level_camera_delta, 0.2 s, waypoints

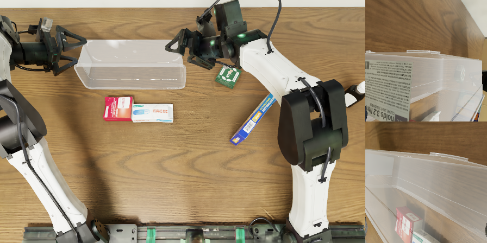R -6 662 434, -77 59 23, 62 78 9, 92. L -300 665 442, 76 52 39, 52 -85 12, 94. Camera 787, 0 95 33, 100 0 0

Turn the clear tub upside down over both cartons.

R484501503500498500500 L515503496500499500501
